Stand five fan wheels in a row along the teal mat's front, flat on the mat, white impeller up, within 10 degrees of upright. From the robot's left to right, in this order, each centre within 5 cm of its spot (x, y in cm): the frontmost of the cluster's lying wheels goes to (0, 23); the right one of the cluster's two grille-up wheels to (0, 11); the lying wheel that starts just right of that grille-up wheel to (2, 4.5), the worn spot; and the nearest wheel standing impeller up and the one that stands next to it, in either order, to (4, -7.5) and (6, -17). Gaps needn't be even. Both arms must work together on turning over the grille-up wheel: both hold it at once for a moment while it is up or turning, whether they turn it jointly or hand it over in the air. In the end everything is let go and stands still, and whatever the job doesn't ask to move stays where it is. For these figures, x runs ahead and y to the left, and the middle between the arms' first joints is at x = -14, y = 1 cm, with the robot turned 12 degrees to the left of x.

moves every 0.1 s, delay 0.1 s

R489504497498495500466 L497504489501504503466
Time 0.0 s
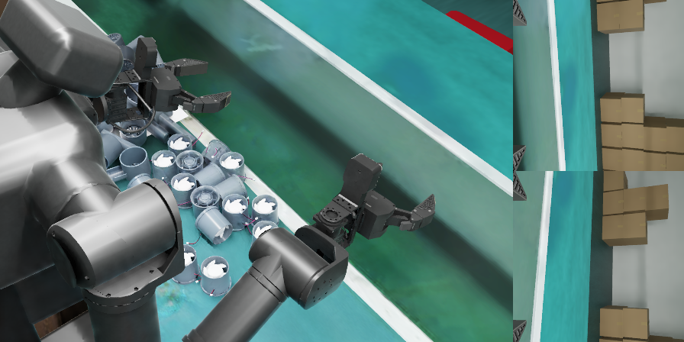C546 R572737471564525572574502433107e465734366 L486737542586523545547500412106e357733468

R477508495496490500466 L495507477501509506466
R470512490494488500470e507491456 L492511469502512509469e471486523
R467513489493486501484e509487452 L492511466502513509482e470484527
R475511491494489500500 L494509474502510507495
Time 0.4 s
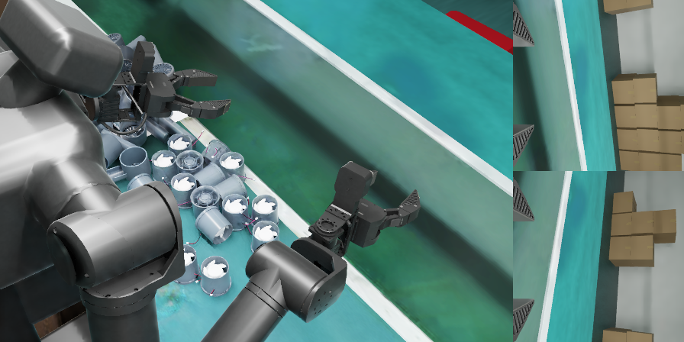C546 R562740468552530580584499445075e467732357 L484741533589531534534506406074e351730472

R474510492494489500500 L494509472501510507500
R469511491494487500500 L492511467501512509500
R475509491495490500500 L493508473501510507500
R475510491495490500500 L494507474502510507500
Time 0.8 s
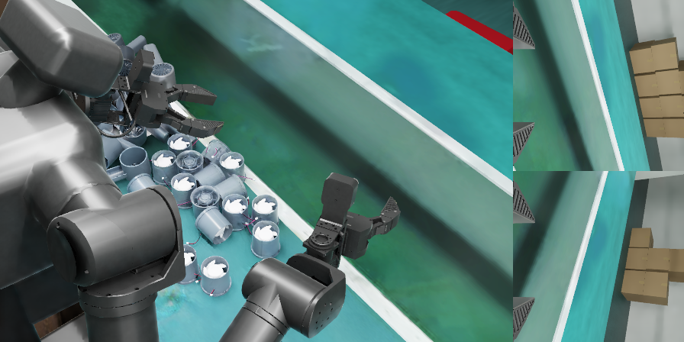C546 R552744464540536584591495459075e468728345 L482744522589540522519509402073e345726478

R469511491494487500500 L492511468502512509500
R475510492494490500500 L494508474501510507500
R474510492494489501500 L494508473501510507500
R468510491494486501500 L493510468502512508500
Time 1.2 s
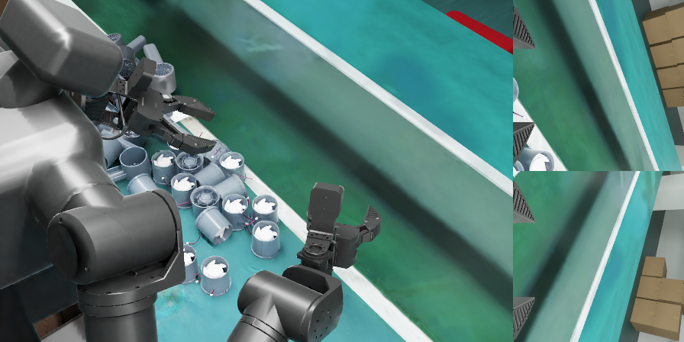C546 R541748462525542587597493476075e470723337 L479749511586550509504512401073e342723485

R476509491495490500500 L495506474502510506500
R475509492495490500500 L494507474501510507500
R469511491494487500500 L493509469502512508500
R475509492495489500500 L495506474502510506500
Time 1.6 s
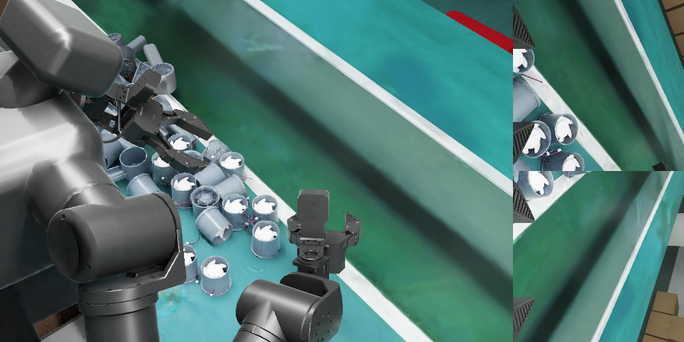C546 R529751458510549587599492493075e472718330 L477753499580560497487513402073e342720492

R475509492495489500500 L494507473501510506500
R469510491494487500500 L493509468501512508500
R475509492495489500500 L495506474501510507500
R473510492495489501500 L495505474502511506500
